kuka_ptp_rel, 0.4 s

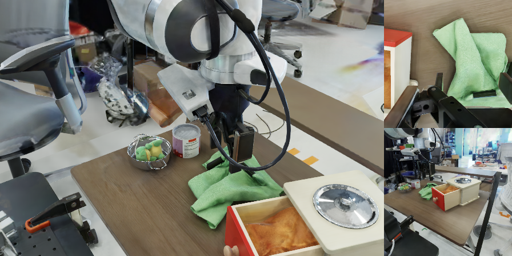R joints -1 25 2 -119 -3 146 14, 595 18 117, 2 0 -100, 18 98 0, 74. Camera 235 -422 546, 46 70 -54, 84 -55 0

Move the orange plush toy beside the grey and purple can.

PTP_REL {A1 -10.18, A2 -1.16, A3 -0.53, A4 -0.25, A5 0.58, A6 -0.78, A7 -5.32}
GRIP(74.9)
